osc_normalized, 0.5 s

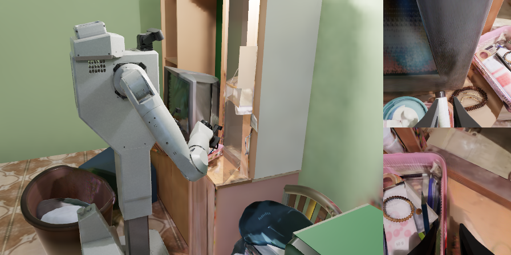R 499 24 94, 52 37 -77, 49 -87 -8, 25. L 369 256 151, 81 2 -58, 1 -100 -1, 15. Camera -298 -1634 888, 34 87 -34, 93 -36 0

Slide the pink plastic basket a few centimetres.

[0.064, 0.047, -0.131, 0.042, -0.073, -0.029, 0.46, 0.000, 0.000, 0.000, 0.000, 0.000, 0.000, 0.64]
